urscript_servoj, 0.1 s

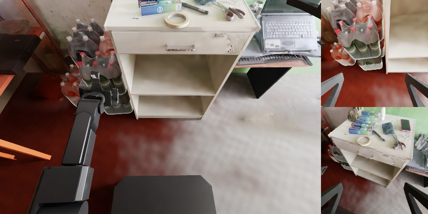R joints -99 75 88 -137 -94 -41 40, 514 -254 229, 80 30 -52, 35 -94 0, 99. L joints 6 -9 0 86 0 0 -34, 609 272 -172, 84 9 -54, 1 -99 -15, 99. Torso joints 80. Base. Camera 218 25 341, 51 -1 -86, -1 -100 1
servoj([-1.7302, 1.3172, 1.5275, -2.3830, -1.6452, -0.7151, 0.6914]) # right
rq_move(2) # right
servoj([0.1021, -0.1511, 0.0009, 1.4951, 0.0035, -0.0066, -0.5983]) # left
rq_move(2) # left
set_torso([0.080])
set_base([0.000, 0.000, 0.0000])

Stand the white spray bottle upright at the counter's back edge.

servoj([-1.7322, 1.3191, 1.5275, -2.3858, -1.6472, -0.7151, 0.6927]) # right
rq_move(3) # right
rq_move(3) # left
set_base([0.003, 0.002, 0.0000])
